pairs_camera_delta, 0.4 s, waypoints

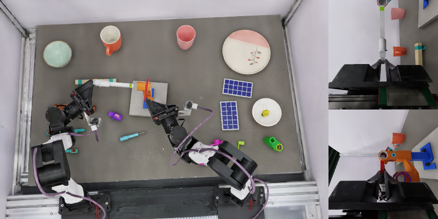R -56 -30 1315, -41 -88 24, 1 26 97, 13. L -276 -96 1336, 76 -63 16, 1 25 97, 13. Camera 1441, 0 -26 -97

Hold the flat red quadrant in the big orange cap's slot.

R: position x=+0 y=+1 z=+2 rotation rx=+0.2 ry=-0.2 rz=+0.1 grip=-13 | L: position x=+0 y=+0 z=+0 rotation rx=+0.0 ry=+0.0 rz=+0.1 grip=-13
